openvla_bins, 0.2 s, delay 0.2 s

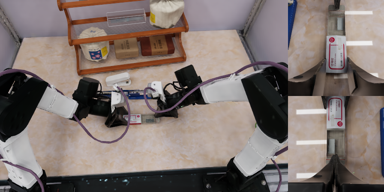R 46 70 802, -82 35 46, -2 -82 58, 0. L -64 84 816, 91 20 35, 5 82 -57, 38. Camera 745, 0 -56 -83

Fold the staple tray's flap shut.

137 129 130 128 129 129 0 128 128 128 128 128 128 101
